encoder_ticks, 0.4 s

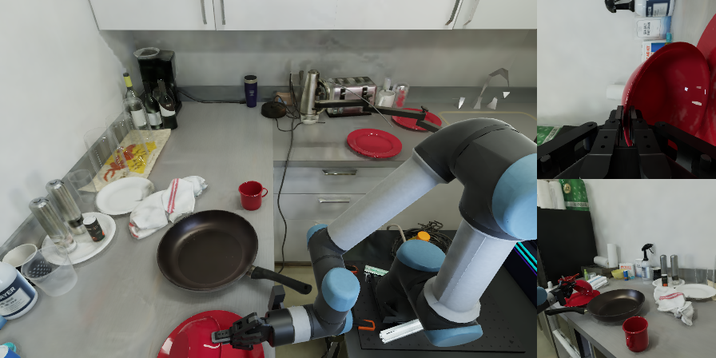R joints -174 -84 137 -61 81 -89, 517 226 132, 96 26 14, 13 4 -99, 6. Camera 408 510 801, 2 -78 -62, -100 -2 0
65,1089,3604,1359,2967,1040,6

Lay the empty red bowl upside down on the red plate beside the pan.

55,1051,3616,1481,2956,1025,22
